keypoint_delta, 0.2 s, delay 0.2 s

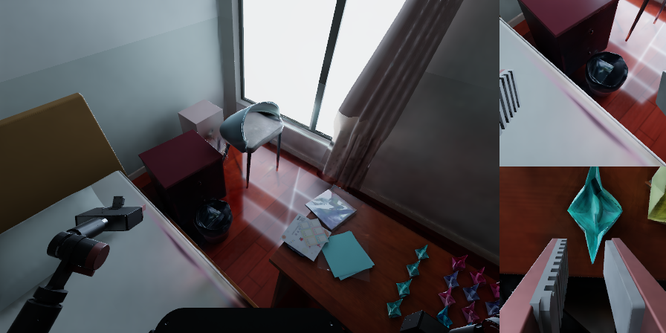R 449 794 86, 3 100 5, 76 1 -65, 18. L -391 666 444, 1 66 75, 100 -2 1, 70. Base. Camera 881, 0 72 69, 100 0 0

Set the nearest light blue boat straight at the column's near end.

R494501494499500503506500497 L500500500500501500500501500 B500500500
